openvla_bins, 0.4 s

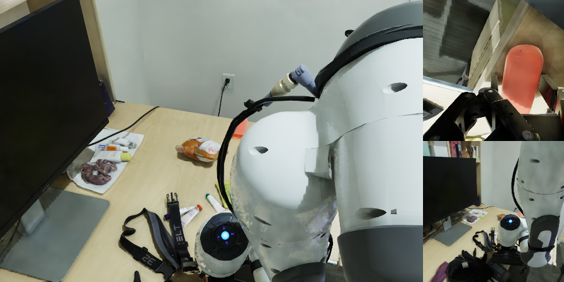R 4 287 852, -5 44 90, -99 8 -9, 53. Camera 779, 0 -77 -64

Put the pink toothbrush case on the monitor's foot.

127 128 129 129 128 130 1
